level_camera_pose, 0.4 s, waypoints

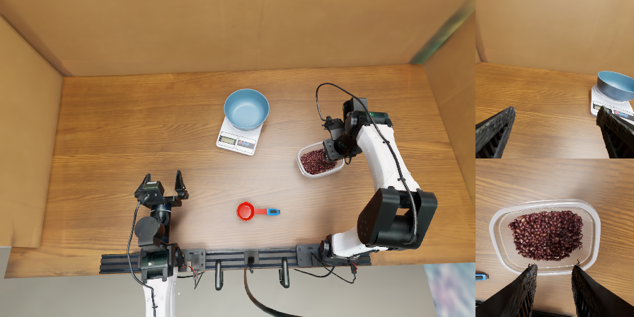R 298 782 291, -3 100 4, 97 2 24, 35. L -239 723 204, -5 9 99, 99 -10 6, 89. Camera 908, -2 94 34, 100 2 0
R574695323497600504597502524035 L440681301495509599599490506089

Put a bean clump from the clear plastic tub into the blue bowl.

R574696327500600499595500530035
